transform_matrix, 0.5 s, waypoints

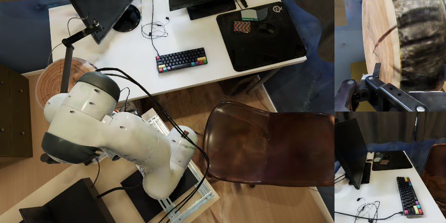R 476 200 62, 94 7 -33, -33 -3 -94, 88. Camera 2 -11 1046, 21 -12 -97, -59 -81 -3
matrix: 0.079 -0.332 0.940 0.476 -0.997 -0.030 0.074 0.200 0.004 -0.943 -0.333 0.062; gripper: 0.088

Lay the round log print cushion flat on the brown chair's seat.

matrix: 0.078 -0.309 0.948 0.502 -0.997 -0.021 0.075 0.205 -0.003 -0.951 -0.309 0.038
